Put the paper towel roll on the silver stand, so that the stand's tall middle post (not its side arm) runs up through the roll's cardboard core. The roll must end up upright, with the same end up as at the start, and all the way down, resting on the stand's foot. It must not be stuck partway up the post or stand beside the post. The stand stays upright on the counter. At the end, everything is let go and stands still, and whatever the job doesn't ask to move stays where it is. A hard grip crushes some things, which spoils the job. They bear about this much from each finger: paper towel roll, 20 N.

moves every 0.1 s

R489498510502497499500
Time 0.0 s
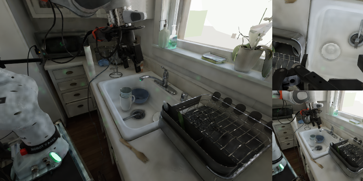C533 R497554365519598495444515582088e376485315

R479495521505493498500
R468493531508490498500
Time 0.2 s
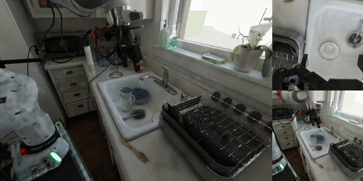C533 R495554368519598497442514581088e375485314

R470494526507491498500
R467494526508490497500
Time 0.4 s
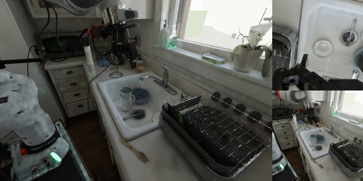C533 R491553373520598500439512579088e373486312

R465494527509489497500
R462494531510488497500
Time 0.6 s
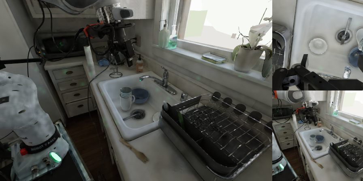C533 R487552377521598505436510576088e371488310

R469496524508490497500
R468495525509490497500
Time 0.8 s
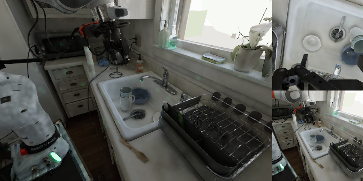C533 R483551381522597509433509573088e369490307

R466495527509489497500
R463494531510488497500
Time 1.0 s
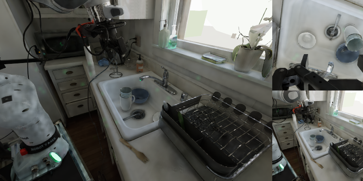C533 R478550385522597513429507571088e367491304

R470496524508490497500
R469496525509490497500
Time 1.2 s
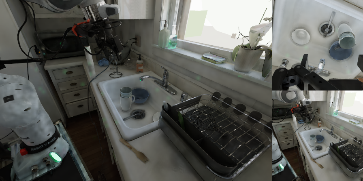C533 R474549389523596518426505567088e366493301

R467496527509489497500
R463495531510488497500
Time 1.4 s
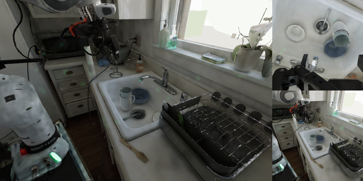C533 R470548393523595522423504564088e365495299

R470496524508490497500
R469495525508490497500
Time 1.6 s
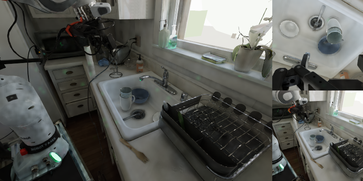C533 R466547397523594526420503561088e365496296

R467495526509489497500
R463494531510488497500
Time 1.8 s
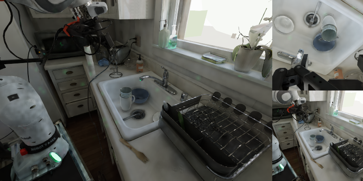C533 R461546402523592531418502557088e364497294

R470496524508490498500
R470495524508490498500
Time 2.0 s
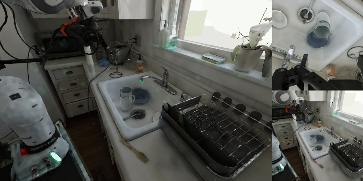C533 R457545406522591535415501553088e365499292

R469495526509489498500
R464494531510488497500
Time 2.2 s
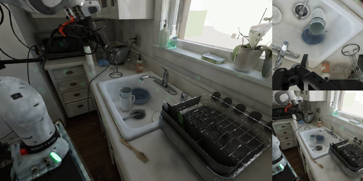C533 R453544410521590539413499549088e365500290

R471496524508490498500
R470496524508490497500
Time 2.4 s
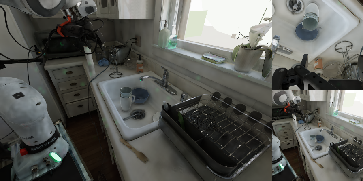C533 R449543414521588543411499545088e367500288

R469495525508489497500
R464494530509488497500
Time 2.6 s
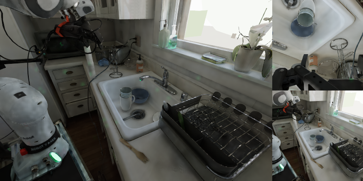C533 R445542418520586547409499540088e368501287

R471495523508490498500
R470495524508490498500
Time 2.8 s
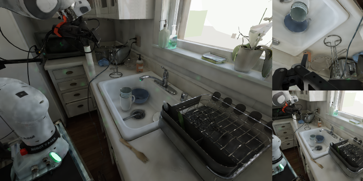C533 R440541422518584551407499536088e369501285

R469494525509489498500
R465494530509488498500
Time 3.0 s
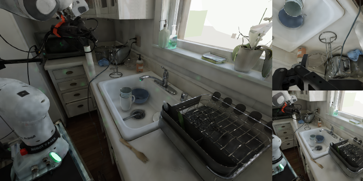C533 R436540426517582555405498532088e371501284

R472496523507491498500
R471496524507490498500
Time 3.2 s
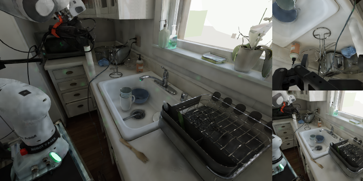C533 R431539430515580558404498527088e373501283

R470495527508490498500
R468495530508489498500
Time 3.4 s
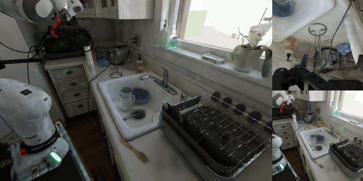C533 R427538433513577562403499523088e374500283

R473497525507490498500
R476498523506491498500
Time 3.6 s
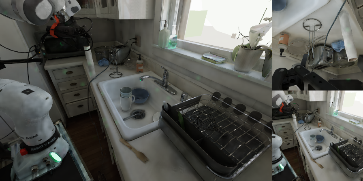C533 R423537437511575565402499519088e377499283

R480498520505492499500
R482498518505493499500
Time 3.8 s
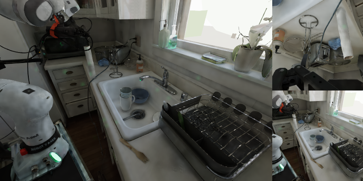C533 R420536440510574567401499515088e378498284

R483498516504493499500
R486498514504494499500
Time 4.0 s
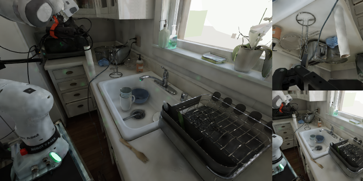C533 R418536442508573568401499513088e380498284

R488498512503495499500
R489498511503496499500
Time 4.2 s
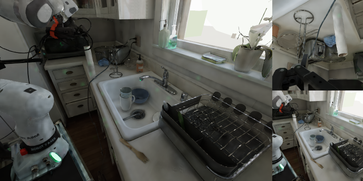C533 R417536443508572569401500511088e381497285

R490498510503496499500
R490498510503496500500
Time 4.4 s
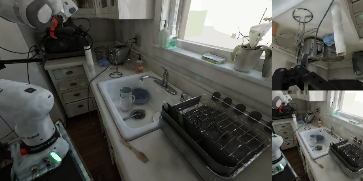C533 R415536445507571570401500510088e381497285

R490498510503495500500
R492498508502496500500
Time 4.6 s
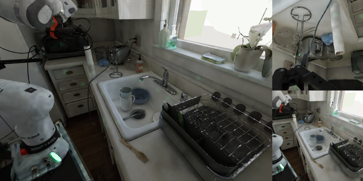C533 R414536446506570571400500509088e382496286

R494499506502497500500
R497498504
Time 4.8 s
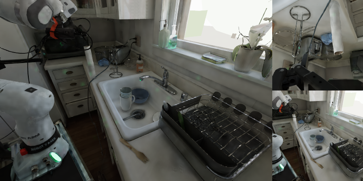C533 R414536446506570571400500508088e382496286

R497498503
R497498503
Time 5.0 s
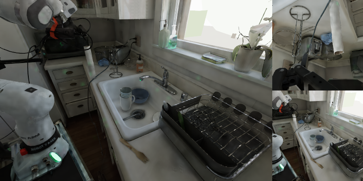C533 R414536446506570571400500508088e382496286

R497498503
R498499502
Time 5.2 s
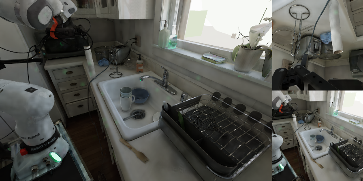C533 R413535447505570572400500507088e383496286

hold
hold
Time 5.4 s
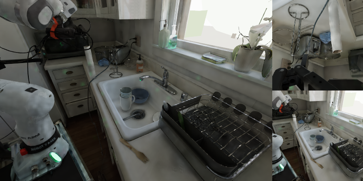C533 R413535447505569572400500507088e383496286

hold
hold
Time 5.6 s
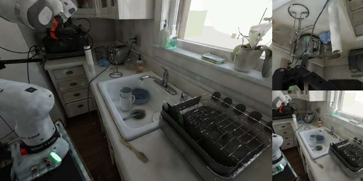C533 R413535447505569572400500507088e383496286

hold
R493508510501501500500
R486517520502502500500
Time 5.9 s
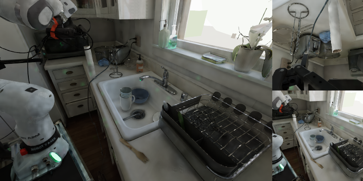C533 R412535448505568573400500506088e383495287

R482523524503502500500
R480529529503504500500
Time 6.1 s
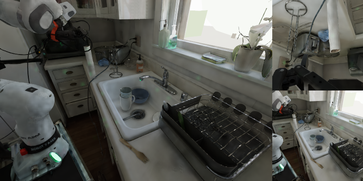C533 R410538452506567574400501506088e383493290

R480531532503504500500
R482528530503505501500
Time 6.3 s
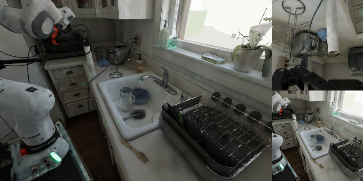C533 R406542456507565575400502508088e384490295

R483528532503505501500
R485527534503505501500
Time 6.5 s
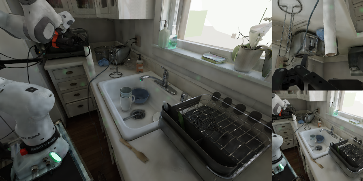C533 R403546461508564577400502509088e384488301

R488525533503505501500
R492524537503505501500
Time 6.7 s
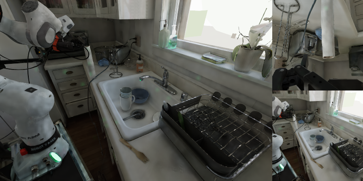C533 R401551465509562578401502510088e383485307

R494522539503505501500
R495519540503505502500
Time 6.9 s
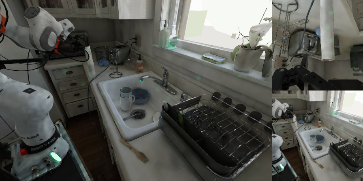C533 R400554470511561579401502512088e383484314

R497513532502504502500
R499509529502503502500
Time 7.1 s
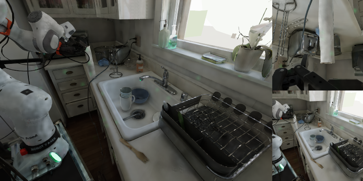C533 R399557474512560579401501513088e382483321

R500506526502503501500
R501504524502503501500
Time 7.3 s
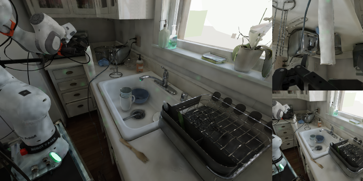C533 R399558476512559579401501514088e382482324

R500504522
R500503519
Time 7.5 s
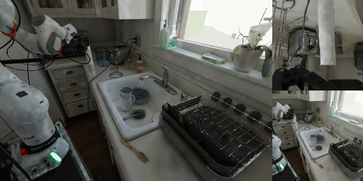C533 R399559480513559580401501515088e381482328

R501502517501501501500
R501502515
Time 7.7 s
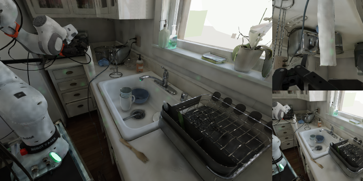C533 R399559482513558580401501515088e381482331

R501502514501501500500
R500502514
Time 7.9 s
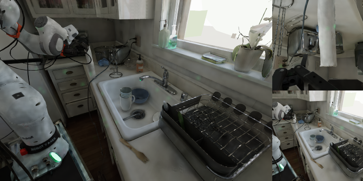C533 R399560483513558580401501516088e381482333

R500501512501502500500
R500500509
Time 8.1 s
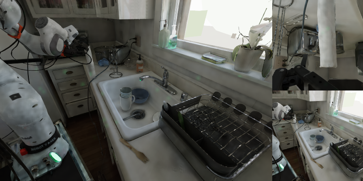C533 R399560484514558580401501516088e381482334

R500499506
R500498504
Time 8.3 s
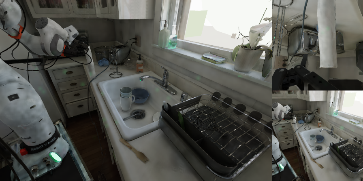C533 R399561485514557581401501516088e380482335

R500498503
R500498503
